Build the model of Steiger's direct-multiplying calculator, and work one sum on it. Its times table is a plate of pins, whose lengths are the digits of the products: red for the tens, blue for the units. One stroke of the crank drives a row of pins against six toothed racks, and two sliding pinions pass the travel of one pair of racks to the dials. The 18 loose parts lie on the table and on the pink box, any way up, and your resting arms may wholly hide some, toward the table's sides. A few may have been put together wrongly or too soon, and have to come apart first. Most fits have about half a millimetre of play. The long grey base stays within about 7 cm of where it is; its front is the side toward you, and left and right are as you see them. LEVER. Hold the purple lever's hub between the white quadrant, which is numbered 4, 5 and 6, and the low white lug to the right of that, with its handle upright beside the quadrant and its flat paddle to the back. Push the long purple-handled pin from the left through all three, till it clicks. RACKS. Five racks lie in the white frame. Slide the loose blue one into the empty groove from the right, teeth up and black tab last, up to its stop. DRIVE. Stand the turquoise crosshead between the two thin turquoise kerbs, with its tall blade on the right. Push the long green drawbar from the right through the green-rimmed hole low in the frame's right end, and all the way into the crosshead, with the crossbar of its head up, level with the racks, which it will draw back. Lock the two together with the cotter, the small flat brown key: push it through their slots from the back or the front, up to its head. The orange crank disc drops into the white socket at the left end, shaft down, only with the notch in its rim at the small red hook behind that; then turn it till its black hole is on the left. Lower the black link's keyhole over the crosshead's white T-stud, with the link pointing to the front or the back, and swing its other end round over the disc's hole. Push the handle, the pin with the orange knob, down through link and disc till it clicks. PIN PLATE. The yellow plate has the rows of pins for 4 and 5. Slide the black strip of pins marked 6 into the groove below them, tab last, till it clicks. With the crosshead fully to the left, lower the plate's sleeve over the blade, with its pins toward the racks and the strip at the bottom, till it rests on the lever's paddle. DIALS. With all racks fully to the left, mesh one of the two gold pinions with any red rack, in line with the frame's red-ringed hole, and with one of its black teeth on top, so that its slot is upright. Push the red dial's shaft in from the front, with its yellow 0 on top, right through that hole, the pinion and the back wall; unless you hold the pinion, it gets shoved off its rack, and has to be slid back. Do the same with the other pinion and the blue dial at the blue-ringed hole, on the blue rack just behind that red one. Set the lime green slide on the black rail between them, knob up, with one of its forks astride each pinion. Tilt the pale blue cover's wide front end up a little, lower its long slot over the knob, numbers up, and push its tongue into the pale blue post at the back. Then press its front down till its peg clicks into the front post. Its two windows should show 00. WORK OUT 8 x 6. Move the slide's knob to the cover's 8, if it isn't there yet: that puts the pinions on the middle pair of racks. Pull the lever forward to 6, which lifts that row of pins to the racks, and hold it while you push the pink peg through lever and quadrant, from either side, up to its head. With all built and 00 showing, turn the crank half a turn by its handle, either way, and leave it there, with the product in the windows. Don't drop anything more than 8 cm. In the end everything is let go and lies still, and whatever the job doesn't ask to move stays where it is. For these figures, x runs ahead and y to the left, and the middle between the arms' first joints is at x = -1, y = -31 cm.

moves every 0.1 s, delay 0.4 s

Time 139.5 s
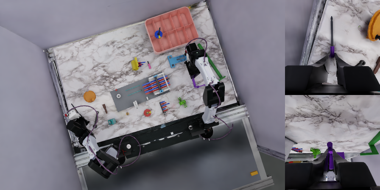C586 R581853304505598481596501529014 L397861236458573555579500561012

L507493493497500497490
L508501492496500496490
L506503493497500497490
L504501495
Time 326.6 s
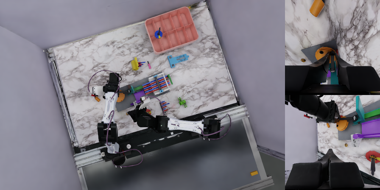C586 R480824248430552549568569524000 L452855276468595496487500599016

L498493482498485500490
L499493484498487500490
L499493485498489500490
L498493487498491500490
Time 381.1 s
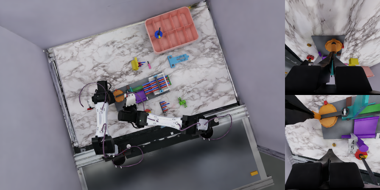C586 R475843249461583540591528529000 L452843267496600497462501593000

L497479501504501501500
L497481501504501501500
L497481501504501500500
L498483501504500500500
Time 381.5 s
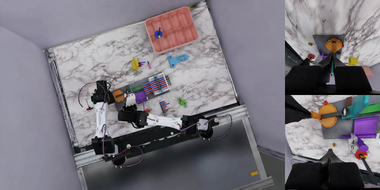C586 R475843249461583540591528529000 L451842266495600496462502593000

L498487501503500500500
L500494500
hold
L501503500
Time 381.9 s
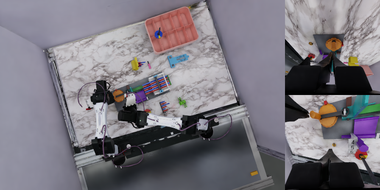C586 R475843249461583540591528529000 L451839267495600498463500593000

L501503501
L501503501
L500503501
L500503501
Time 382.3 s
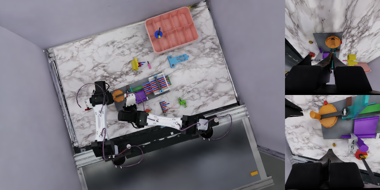C586 R475843249461583540591528529000 L450836267495600500463498593000

L500503501
L501503501
L500503501
L500502501
R502497506500499498500 L500502501
R504493512500499497500 L501502501
R504481525500499497537
R504471535500499497537
R505461550500499497540
R508457557500499497525
R513462564500498498521
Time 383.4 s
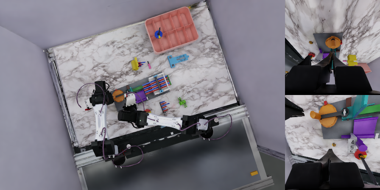C586 R475842250461583540591528530003 L450836267495600499463499593000

R518471568500498498511
R523491570500498497500
R523505572500499497500
R523520565499499497500
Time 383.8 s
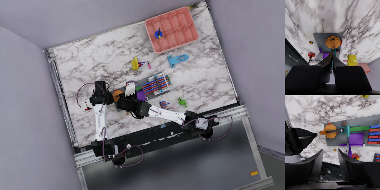C586 R474827267459580543591531527055 L450837267495600499463499593000

R520525560500498499500
R518525550501498501500
R517527543502498502500
R516530524501498502500
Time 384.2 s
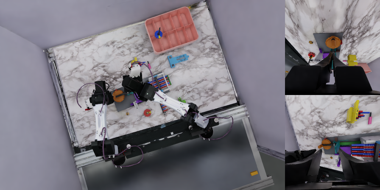C586 R481821292461580546592531523060 L450837267495600499463499593000

R516527511501497503500
R511519502502497504500
R505505502503497506500
R496492506505498507500
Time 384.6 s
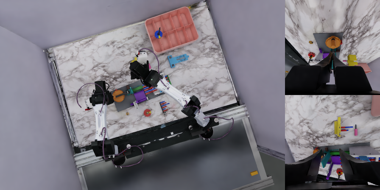C586 R491834310467583546594527519060 L450837267495600499463499593000

R494489507504499507500
R494488505503499505500
R497490503502499504500
R498490502502499504500
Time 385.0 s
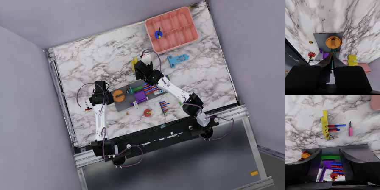C586 R496845309470585543595524519060 L450837267495600499463499593000

R498490502502499504500
R498490501501498503500
R498490500501498503500
R499490500501499503500
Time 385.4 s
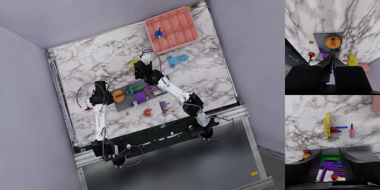C586 R495845310468584544595526520060 L450837267495600499463499593000

R499490501501499503500
R499491501
R499495501
hold
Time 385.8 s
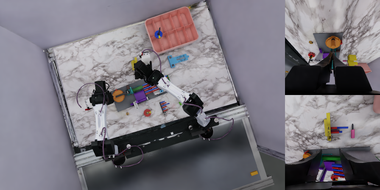C586 R495845310467584544594527521060 L450837267495600499463499593000

R500503500
R500503499
R500503499
R500503500
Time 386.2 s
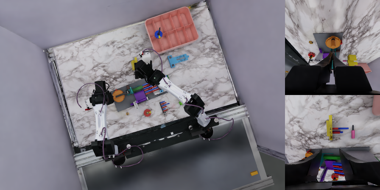C586 R494842310464582545593529521060 L450837267495600499463499593000

R501503500
R501503500
R500503500
R501503500
R501502500
R499505502500500499486
R497509504500500499486
R494515508500500499477
R491521512500500499487
R489526515500500499491
R488527517
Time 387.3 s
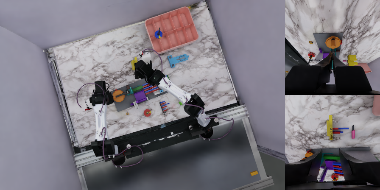C586 R494842310464582545593529522047 L450837267495600499463499593000

R488521517
R488515516
R488510513
R490508511
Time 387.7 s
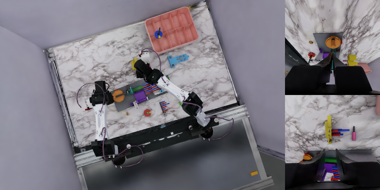C586 R494848312466583544594527521034 L450837267495600499463499593000

R491505508
R492503507
R493502506
R494502506
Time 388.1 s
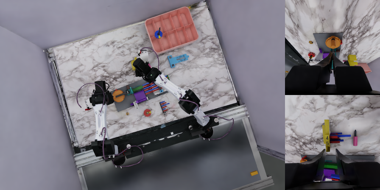C586 R492853315466583544594527521034 L450837267495600499463499593000

R494503506
R494503505
R495503504
R497502503
R499501501
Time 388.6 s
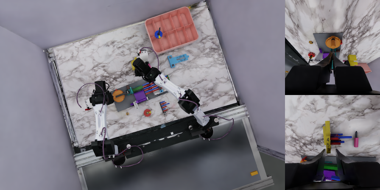C586 R491853315465583544594528522034 L450837267495600499463499593000

hold
hold
hold
hold
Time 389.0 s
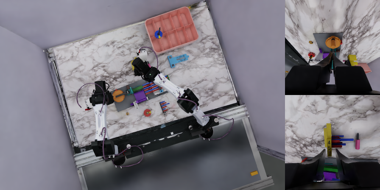C586 R490854316465582545593528522034 L450837267495600499463499593000

R501499500499500500466
R500499500499500500466
R500499500499501500479
R500500499500501499491
R501501498499500499491
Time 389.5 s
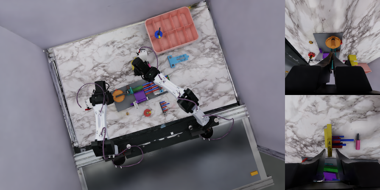C586 R490854317465582545593528522028 L450837267495600499463499593000

R502501498499501499491
R502495500
R501489499
R501480500
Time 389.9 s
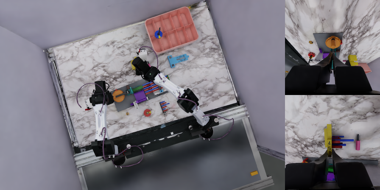C586 R490854317464582545593529522010 L450837267495600499463499593000

R501473500
R502474499
R502476498
R504486497
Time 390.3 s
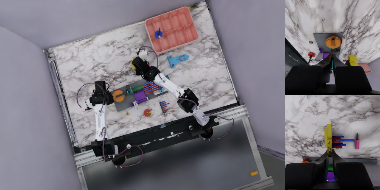C586 R490852317465583544593528522010 L450837267495600499463499593000

R505493497
R504495498
R502494499
R501494500
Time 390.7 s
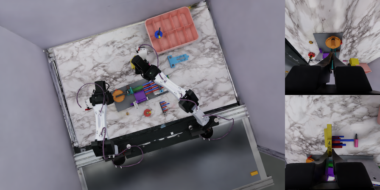C586 R490845317465582544593529522010 L450837267495600499463499593000

R501493501
R501493501
R500493501
R500493501
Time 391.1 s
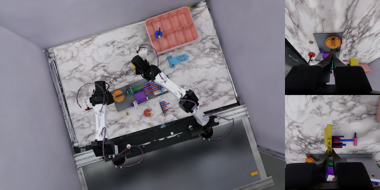C586 R490846317466583543594528521010 L450837267495600499463499593000

R500493501
R500493501
R500494501
R500494501
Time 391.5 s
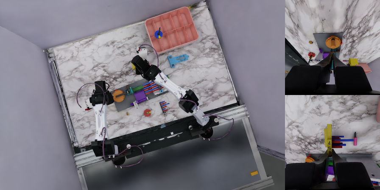C586 R490846317466583543594528521010 L450837267495600499463499593000

R493490505508495502491
R485485509515491503491
R477480510525485504491 L500500499
R471480508533479504491 L500500499500501500500
R469480498541475502491 L506495502501507499500
R465475492547472502491 L512490505502512498500
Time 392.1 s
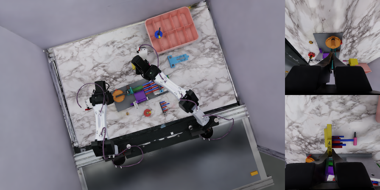C586 R490845317465583544594528521010 L450837267495600499463499593000

R472468485552473502491 L523478512506523496522
R477458482555475503491 L532468517509531494522
R490451477556480504491 L544458518512541493539
R498446473556483505491 L551451517514547493522
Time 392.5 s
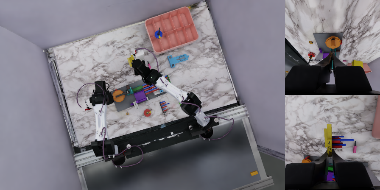C586 R485841317453566558586519547010 L450836267495600501464498593000

R510446469553488505491 L554449512515549495514
R518448466550491505491 L554448509516549496500
R525453466543494505491 L550454503516546498500
R530458466538496505491 L545458499515543498500
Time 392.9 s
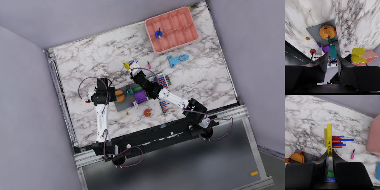C586 R484835308438539568571491570010 L460823276501599516494484598041

R530465470532498505491 L539464496514538499500
R529471473527499504491 L536467495513535500500
R524478477521499503491 L532472496513530500500
R521485480516499502491 L529475497512527500500
